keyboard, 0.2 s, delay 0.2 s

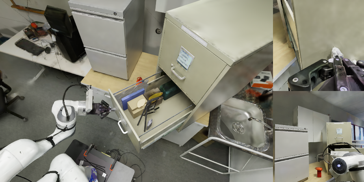R -149 834 411, 93 36 12, 13 -1 -99, 0. Camera 1113, 0 83 56, 100 0 0

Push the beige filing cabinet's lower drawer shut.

> d18 w11
